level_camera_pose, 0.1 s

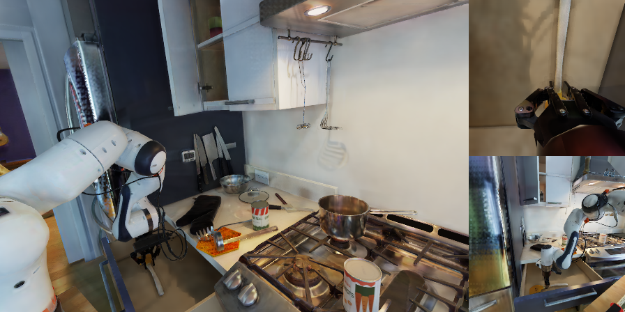R -459 712 915, -1 100 1, -82 0 -58, 32. Camera 552, -2 24 97, 100 8 0
R385678479499600501418500442032

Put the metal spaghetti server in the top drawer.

R385677479499600501418500442031
